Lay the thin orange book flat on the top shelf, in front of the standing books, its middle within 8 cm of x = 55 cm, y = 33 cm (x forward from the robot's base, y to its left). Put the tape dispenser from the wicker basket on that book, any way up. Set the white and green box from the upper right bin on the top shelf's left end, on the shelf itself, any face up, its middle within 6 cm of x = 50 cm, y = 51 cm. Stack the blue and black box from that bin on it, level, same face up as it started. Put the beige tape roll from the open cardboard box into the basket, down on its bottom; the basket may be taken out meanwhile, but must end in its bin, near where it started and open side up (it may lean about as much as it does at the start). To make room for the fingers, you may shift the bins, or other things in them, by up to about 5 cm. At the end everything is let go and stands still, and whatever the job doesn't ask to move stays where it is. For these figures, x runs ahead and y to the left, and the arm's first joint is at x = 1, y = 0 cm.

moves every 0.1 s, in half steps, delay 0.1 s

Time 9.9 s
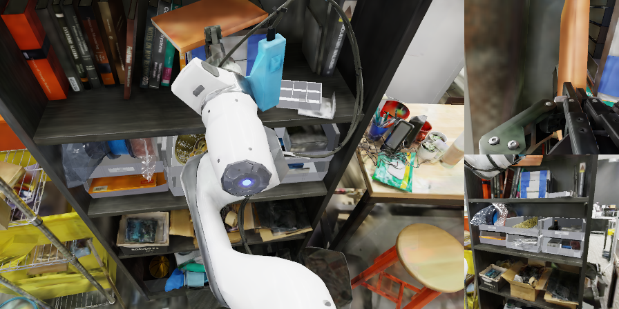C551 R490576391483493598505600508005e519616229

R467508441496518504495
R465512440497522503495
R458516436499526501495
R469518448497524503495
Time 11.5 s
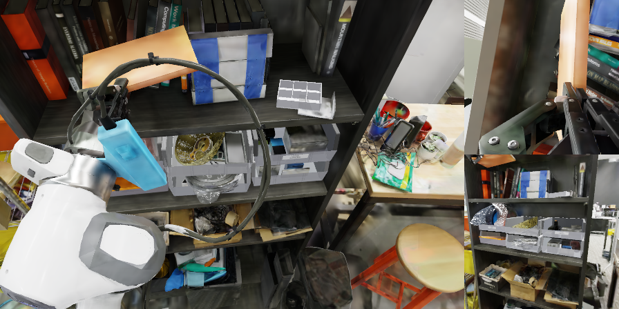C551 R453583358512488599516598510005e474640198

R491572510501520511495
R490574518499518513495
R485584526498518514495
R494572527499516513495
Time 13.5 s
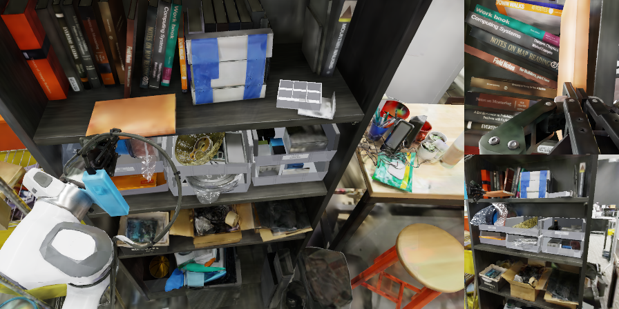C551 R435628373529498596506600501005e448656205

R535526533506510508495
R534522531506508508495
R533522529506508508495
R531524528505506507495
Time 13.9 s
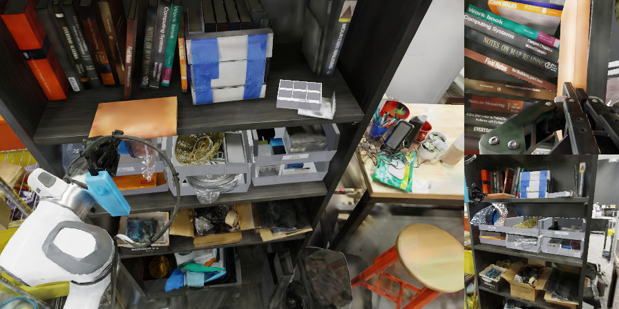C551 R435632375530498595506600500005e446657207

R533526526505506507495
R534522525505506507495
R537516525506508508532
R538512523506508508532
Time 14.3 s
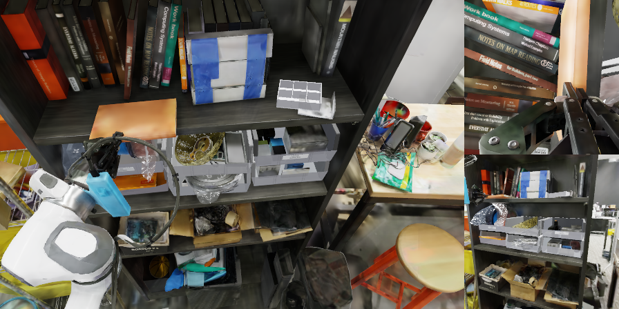C551 R434634376530498595506600500006e445658207

R537510522506508508530
R537512525505508507520
R537514525505508507510
R533516524503506505500
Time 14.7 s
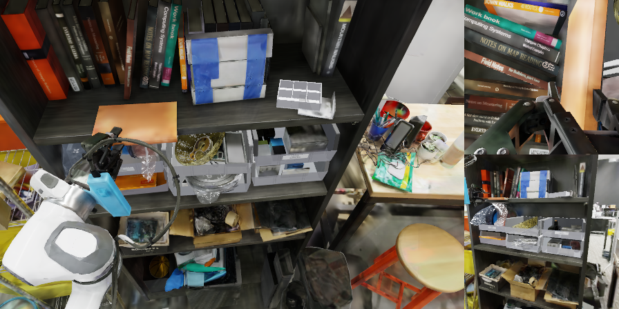C551 R435634376531497595505600502037e444659208

R524516516
R512512505
R501506499
R495502493
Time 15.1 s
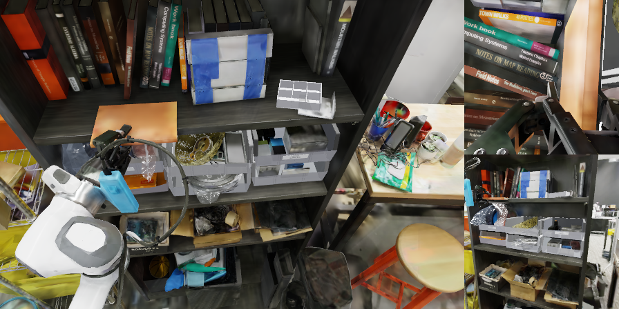C551 R439635379534496594503600503037e441660210

R494502495
R496502496
R497504497
R500504497
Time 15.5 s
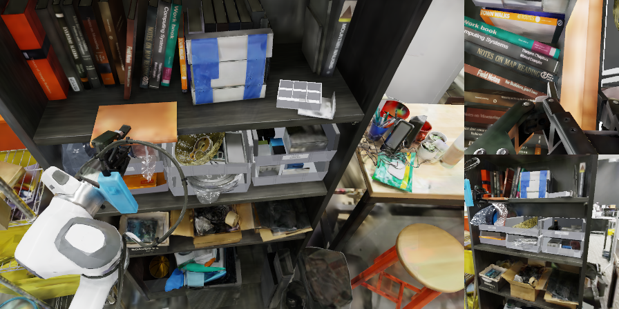C551 R439635379533496594503600504037e441661210

hold
hold
hold
hold
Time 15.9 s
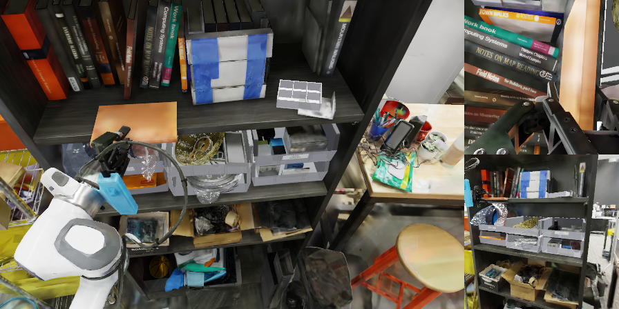C551 R439636378533496594503600503037e441661209

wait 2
R493500475
R486502447500500497500
R490510433499504507500
R500516425501506514500
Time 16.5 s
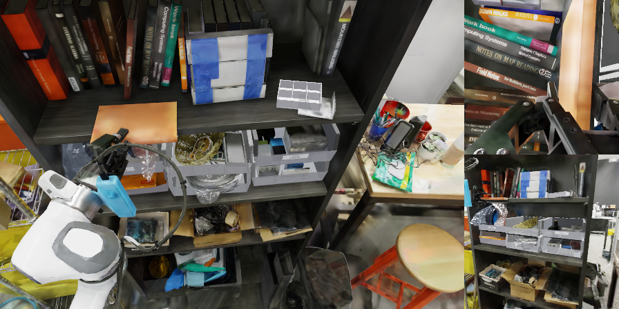C551 R437636376532497595502600503037e443661207

R525522448502512528500
R544526472505514539500
R559528494507518546500
R566528508510520549500
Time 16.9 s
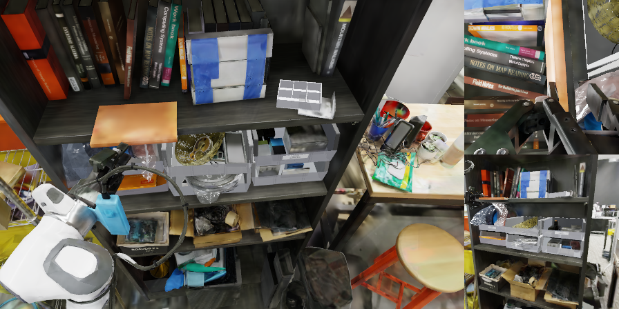C551 R439641368535504593487599501037e449661200

R564526512509520550500
R562526515509520550500
R558526519509520550500
R557528524507518552500
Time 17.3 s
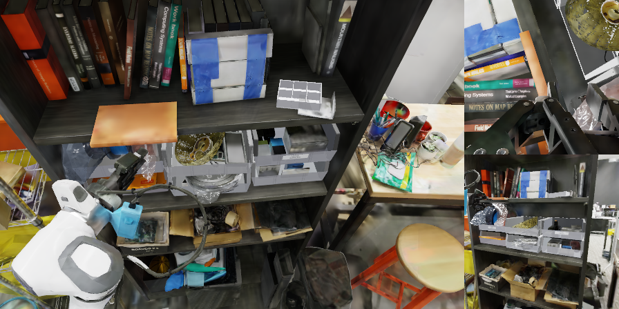C551 R448646369541511590462592506037e449661201

R555528528507518552500
R557530529507518552500
R556530531506520553500
R554528532506520553500
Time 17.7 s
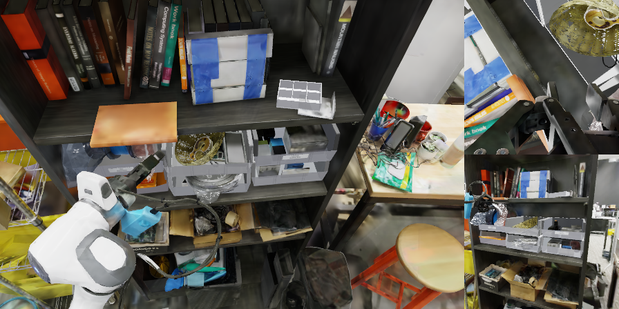C551 R456651372544520587439578512037e448658203

R553528534504520552500
R552528535506520551500
R550530537506520551500
R549530538507520552500
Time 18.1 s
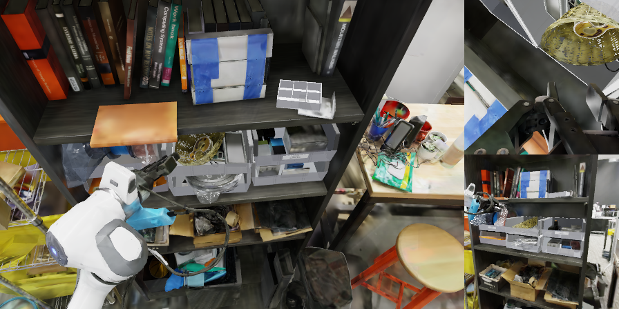C551 R464656376545531584422559521037e447653208

R549530538507520552500
R548528540507520552500
R545526543509520550500
R545526546510520552500
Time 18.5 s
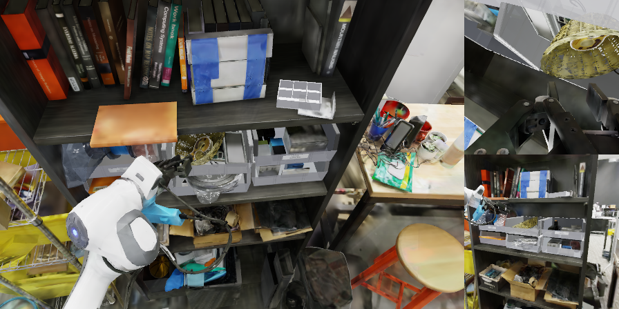C551 R472663380544541580412536531037e447648213

R544524547510520552500
R541522547510518549500
R529512539508512536500
R523506537507512531500
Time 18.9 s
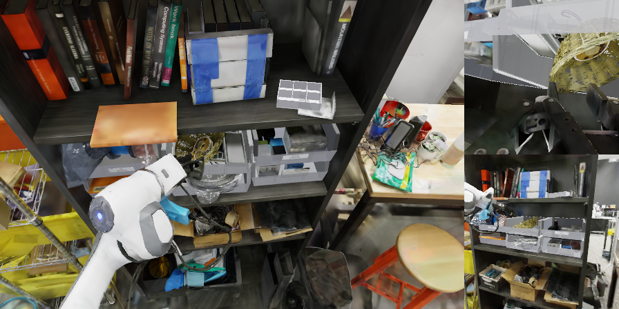C551 R478668384541550577409512541037e448642219

R518502534509510526500
R516498533510510525500
R515494532508510521500
R513490528507508517500
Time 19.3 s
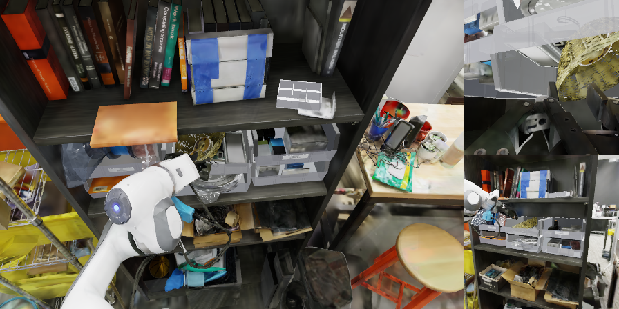C551 R482672387537554576411498545037e450637223

R513486528508508515500
R513482528511508515500
R513482528512508516500
R513480528511508515500
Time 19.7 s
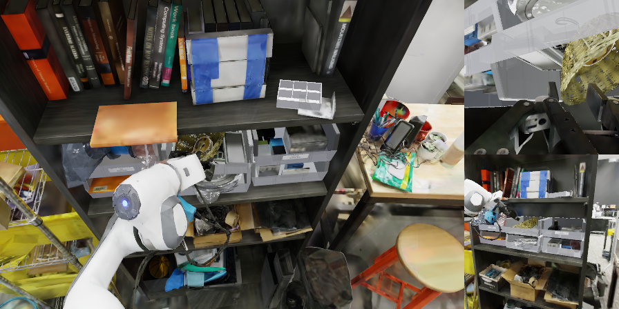C551 R483673388536555575413491548037e451635226

R511480523508506509500
R507480519506504505500
R502478518506502502500
R501478517506502500500
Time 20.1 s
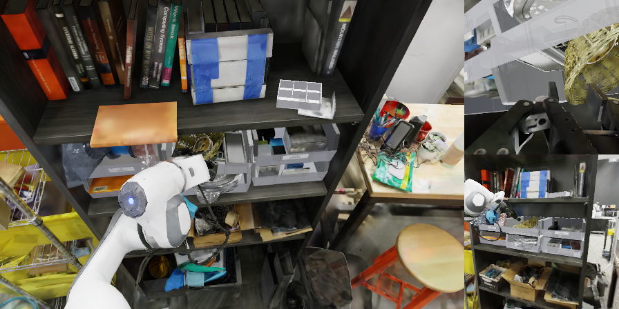C551 R485673390534556575415484551037e452634227

R501478517
R501478517
R501482514
R499490510
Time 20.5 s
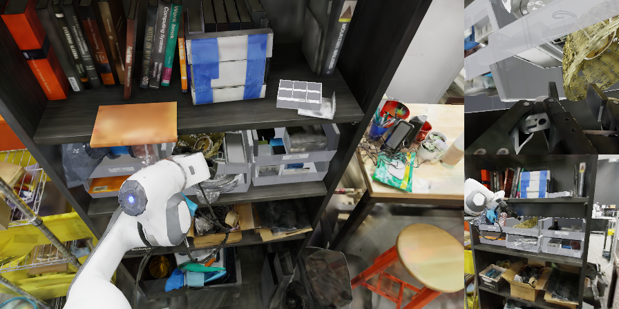C551 R485671391535555576416483551037e451634228

R498498506
hold
hold
hold
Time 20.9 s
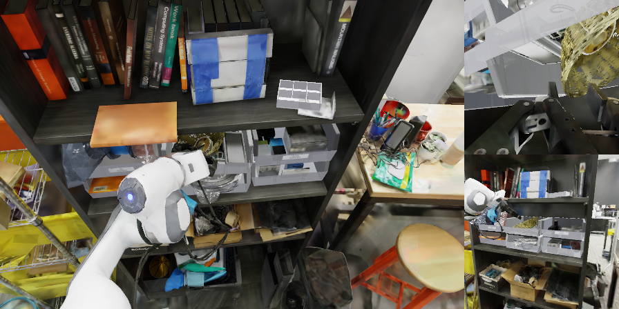C551 R485670392535554576416483551037e451634229

hold
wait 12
R494486489501498490500
R485472481503494479500
R471464472499490465500
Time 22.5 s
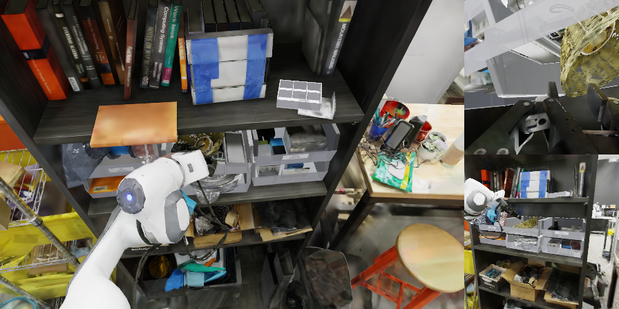C551 R485670392536553577415484551037e450635229

R461464463496484453500
R456470456493482448500
R456474450490484445500
R460478448488484444500
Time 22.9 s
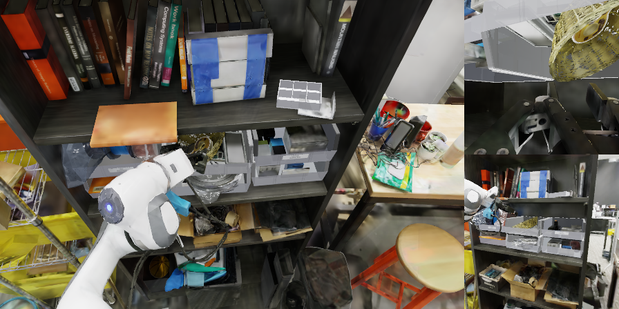C551 R479664390539546580411497545037e447639224

R463478448487486443500
R464476450487486443500
R464476450487486443500
R464476450487486443500
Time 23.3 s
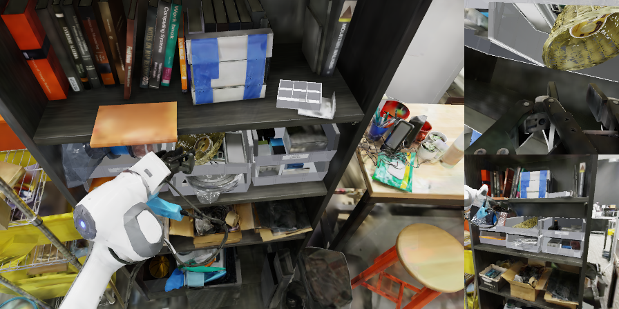C551 R471659384544537582410526536037e445648216

R464476450488486444500
R465476452488488444500
R465476452488488444500
R465476452487488443500
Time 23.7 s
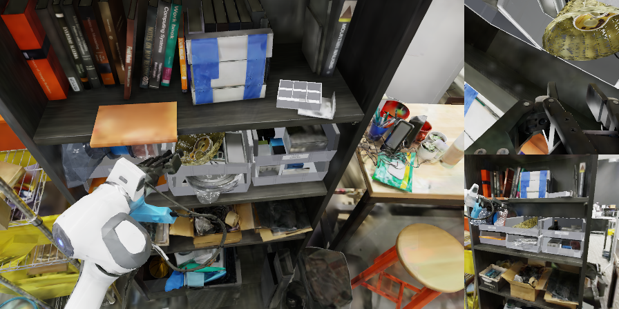C551 R464655379546528584418550528037e445654210

R463474454487488443500
R463474454488488444500
R462474455488488444500
R459474458488488444500
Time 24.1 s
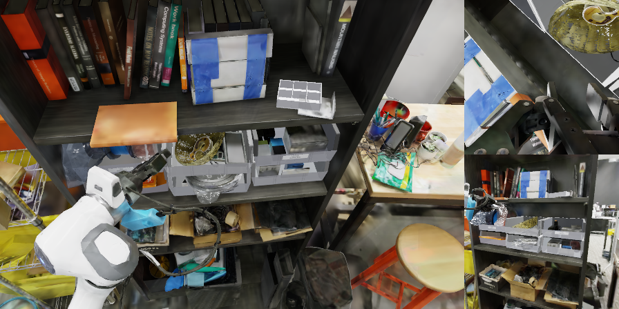C551 R457651374546519587432571521037e446659205

R460474461488488444500
R458472466488488444500
R456468469488488444500
R453466474488488444500
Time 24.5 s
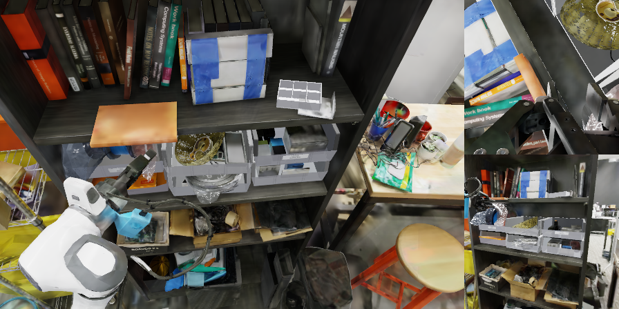C551 R451647370544510589452587514037e447663201

R449462479491488444500
R448458483491486444500
R445456486490486443500
R453460487491486447500
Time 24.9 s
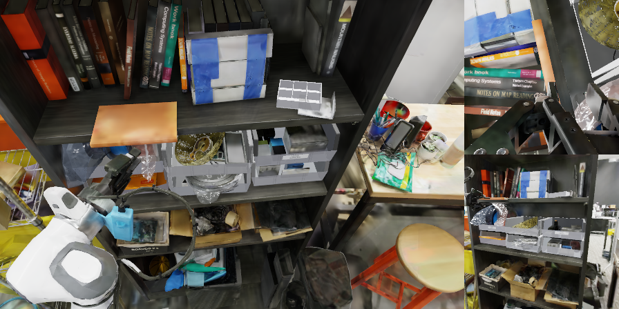C551 R443642367540502591477597508037e448665199

R458462490490488451500
R474472490492492466500
R485478492495494479500
R493484493497496489500
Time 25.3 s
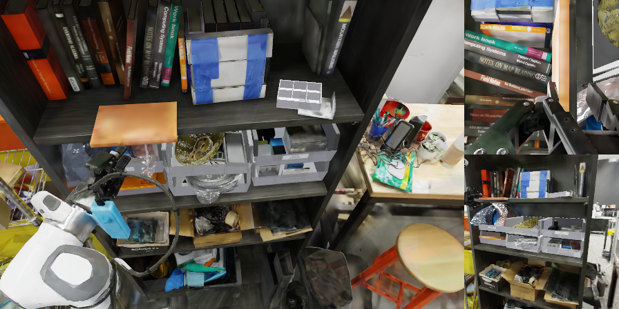C551 R438639366536496593498600505037e449665199

R497486495495498493500
R498488496497498495500
R498488496
R498490496
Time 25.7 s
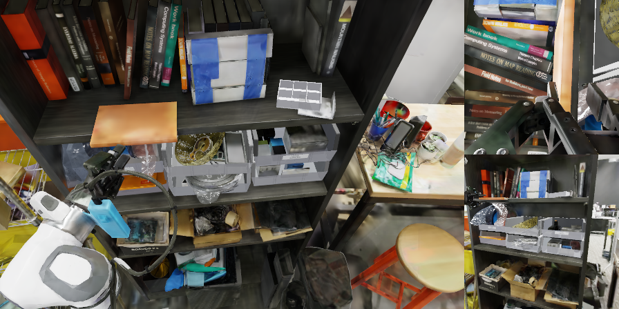C551 R438638366535496593501600504037e449665198

R497494497
hold
R497504503
R499506504
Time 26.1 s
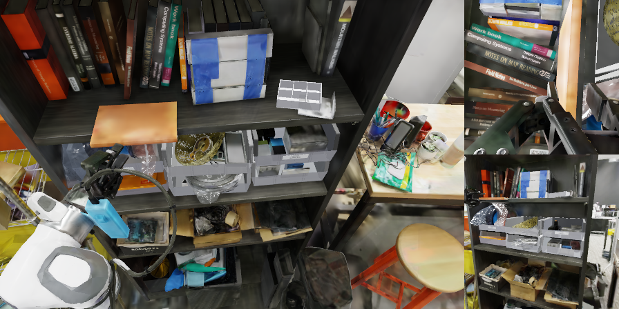C551 R437636365535495594502600504037e450665198

R499506504
R500504503
hold
hold
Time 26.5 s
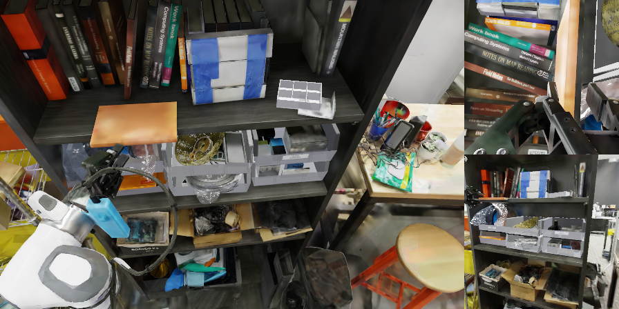C551 R437637365535496594502600503037e450664198

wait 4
R507498517
R513496536
R520494550501502501495
R525492562501502501495
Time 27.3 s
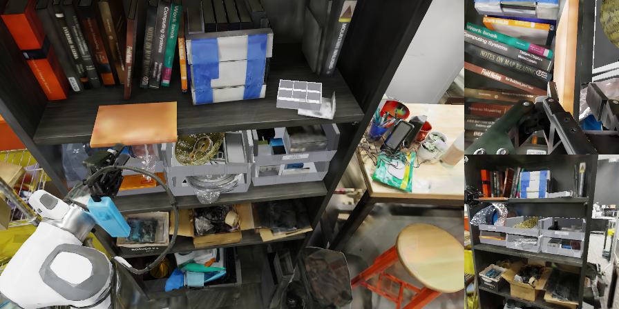C551 R438638367534497594502600502036e449663199

R525490562
R520492558
R509494541504500501468
R501496525504500501468
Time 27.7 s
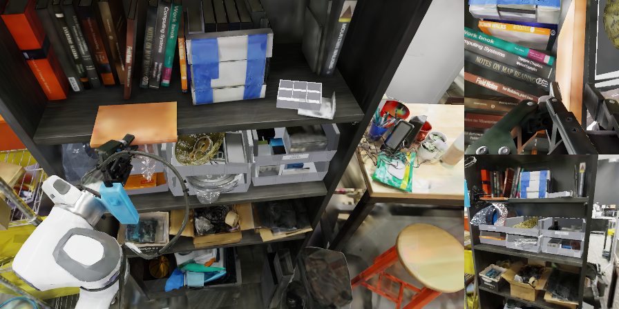C551 R442637374536497593502600502030e445661205

R497498513504500501471
R493500507504498501482
R493500507504498501492
R495500509504498501495
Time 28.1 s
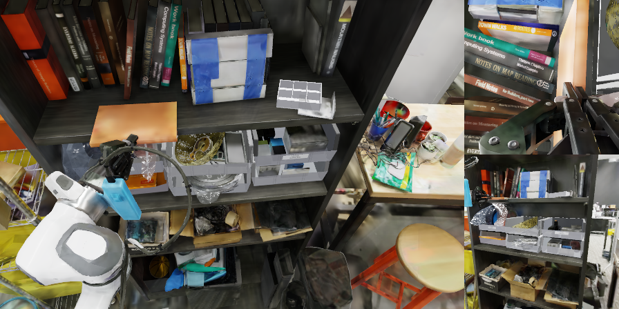C551 R443636376536497593502600502005e444660207

R496500507504500501495
R498498506504500501495
R499496504
R500496503
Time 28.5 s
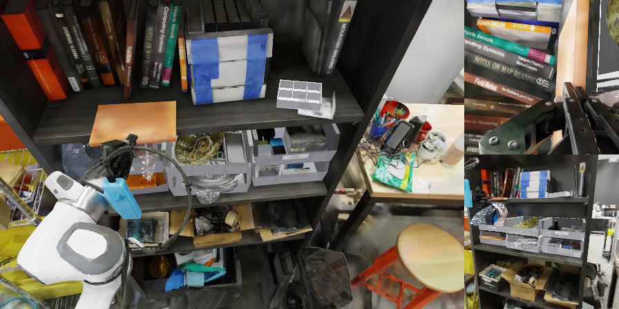C551 R442637376535497594501600503005e443660207

hold
R501496499
R514498499
R524500503500502500495
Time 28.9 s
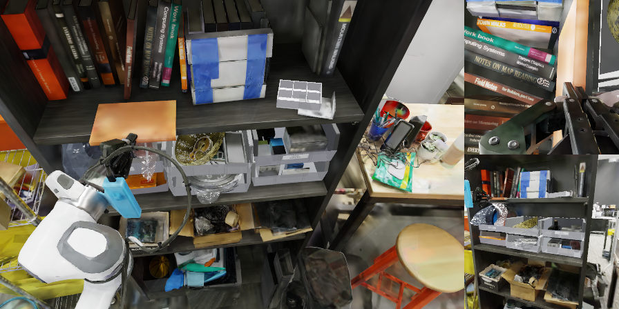C551 R442637377535496594501600504005e443661208

R526500504
R531500504
R531500504
R533500502
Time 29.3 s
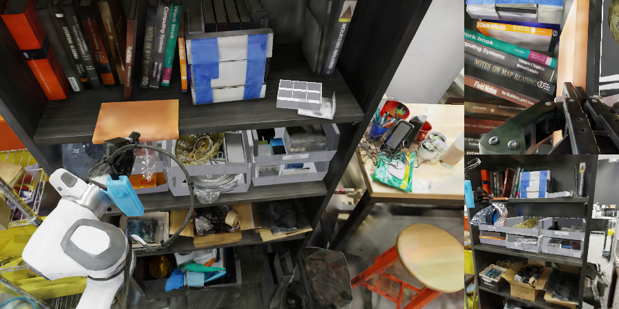C551 R444637378535496593501600504005e442661209

R528500498
R530498500
R531496498
R534494501
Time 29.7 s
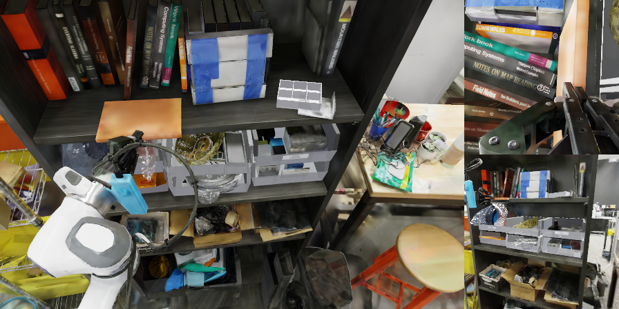C551 R445637380536496593502600504005e441661211

R530494500
R524494497
R518496495499498501532
R514494494499498501532
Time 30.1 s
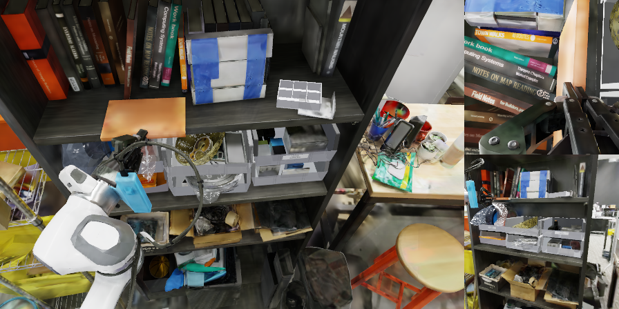C551 R448637381536495593502600504006e440661211

R512496492499498501530
R511502494497498500520
R507510495497498500510
R502512494
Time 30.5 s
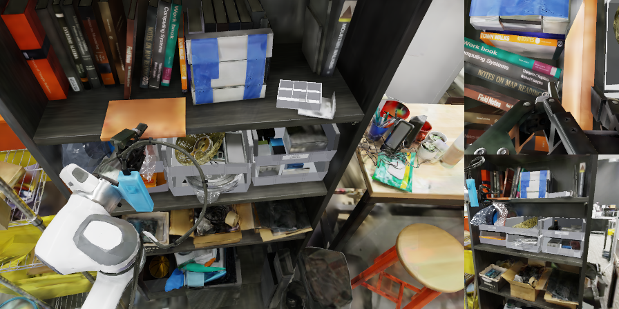C551 R449635380536495593501600505037e440660211

R500510494
R497506495
R497504497
hold
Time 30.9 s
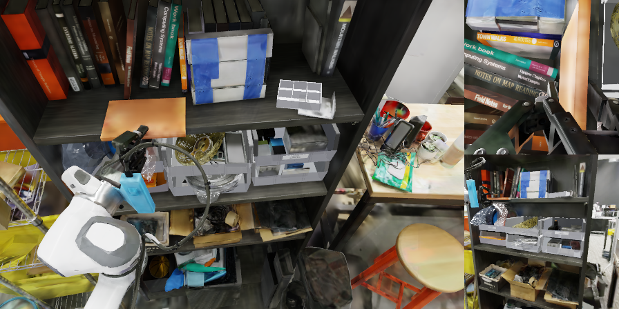C551 R449636380535496594501600505037e441660211

hold
hold
hold
hold
hold
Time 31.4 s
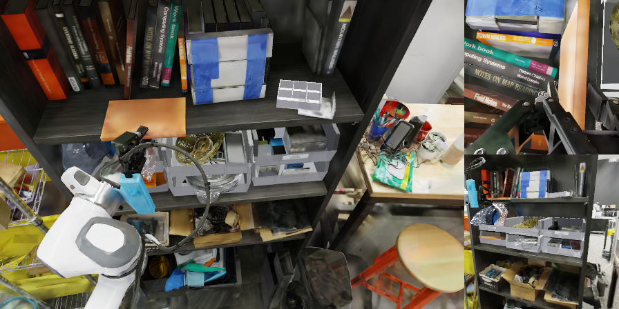C551 R449636379535496594501600504037e441660210

hold
R493502475499502499500
R486502450
R483510434500504506500
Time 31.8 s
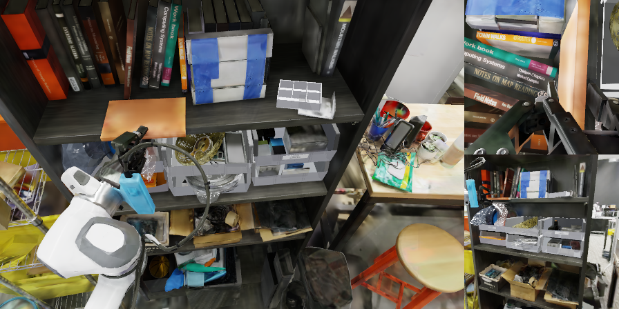C551 R449636379535496594501600504037e441660210

R486516426501504514500
R507524447504510528500
R527530470507514541500
R542532495510518549500
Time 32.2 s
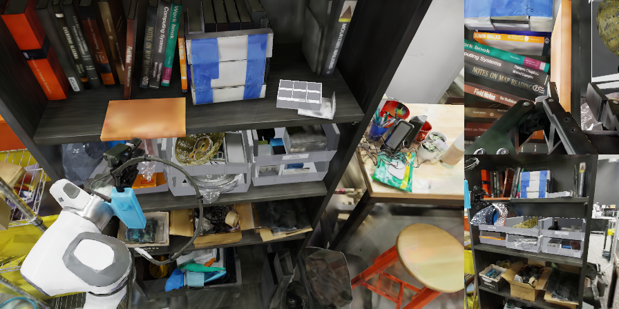C551 R446639371536500593495600502037e448660202

R547534507510518552500
R546540514510518555500
R544542517509518556500
R541542523509520556500
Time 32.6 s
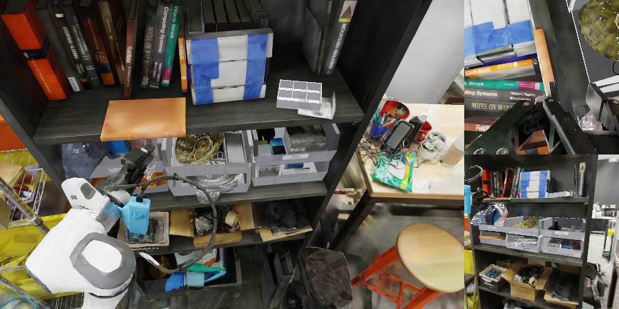C551 R453644371541507591471596505037e449660202

R540542525509520556500
R540542527509520556500
R539542529509520556500
R537542530508520558500
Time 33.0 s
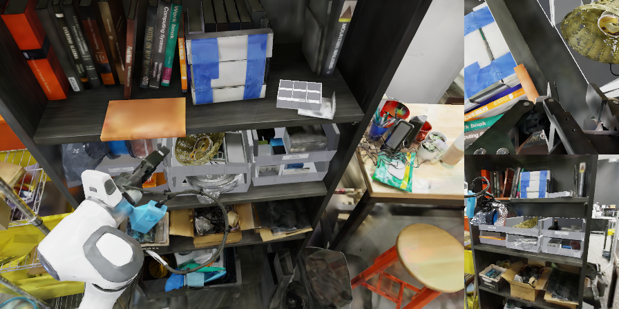C551 R459649373545515588451586510037e448657204

R536542529508520558500
R534542531506520556500
R534540531507522555500
R534538531507522555500
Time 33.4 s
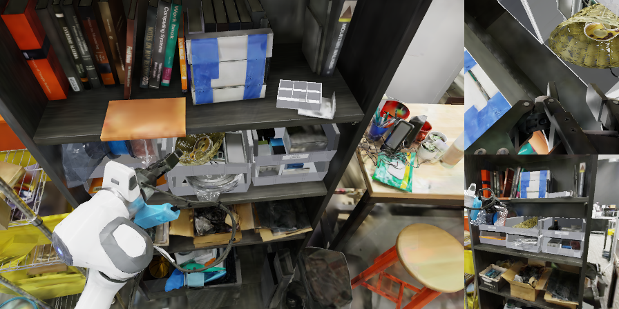C551 R466655377546527585428568517037e447652209

R533536532509522556500
R532536534509522556500
R530534535509522556500
R529532537509522556500
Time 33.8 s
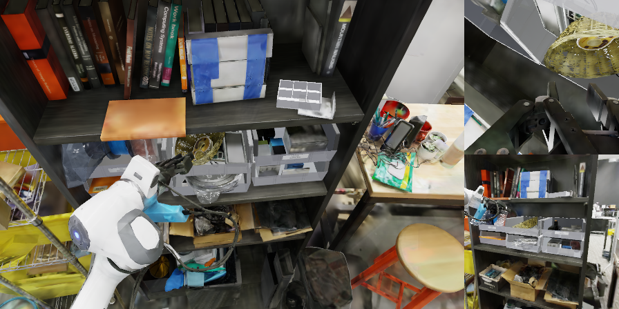C551 R472661380546536581417549525037e447648213

R528530538509520556500
R525528538510520555500
R523524537510518552500
R516514533509514541500
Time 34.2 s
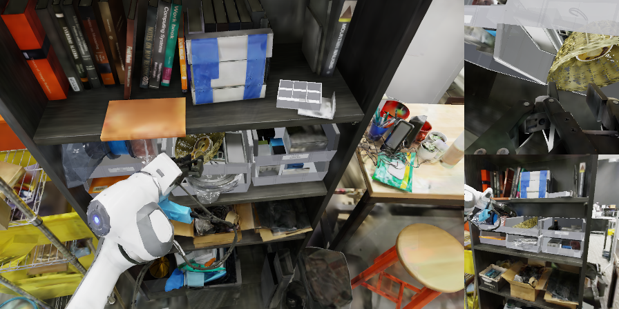C551 R478668384543547577410524536037e449642219

R512508529509514535500
R507504528509512532500
R507502525509512529500
R507500525509512526500
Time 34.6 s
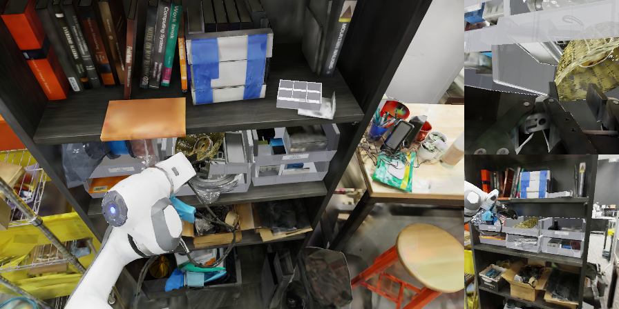C551 R481671387539552576409508541037e451637223

R504496522508510524500
R506492524511510523500
R507488522513512525500
R507488522513512525500
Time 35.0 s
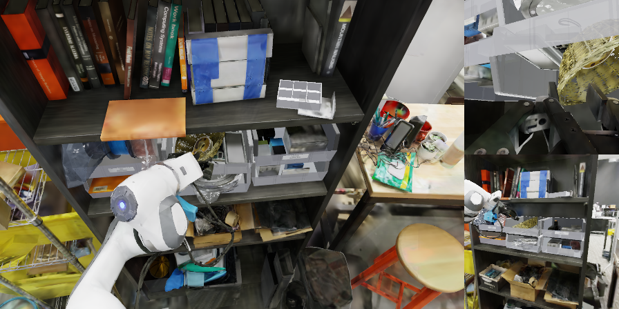C551 R483673388536555575410498544037e452634225

R504486520511510518500
R499486516508508512500
R497486513506506508500
R495484512507504507500
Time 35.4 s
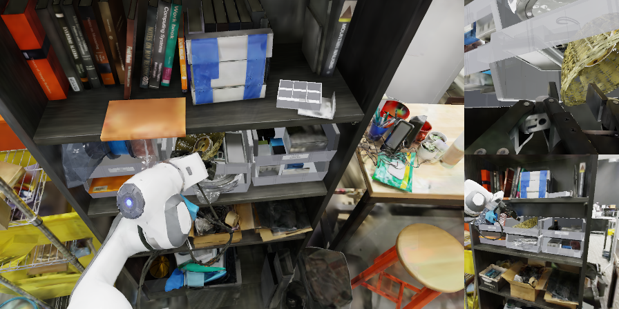C551 R484673389535556576412491547037e453633227

R496484510506504505500
R496484510506504505500
R498486509504504504500
R499492507
